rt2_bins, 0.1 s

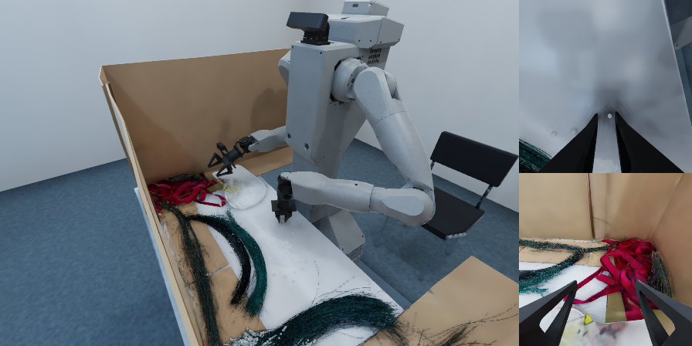R 444 -246 133, 93 1 -37, 1 -100 0, 89. L 304 120 12, -1 -4 -100, -84 54 -1, 25. Camera 850 728 821, -47 -68 -56, -82 57 0

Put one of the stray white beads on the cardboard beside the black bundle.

0 128 128 128 128 128 128 3 129 128 128 128 129 129 184
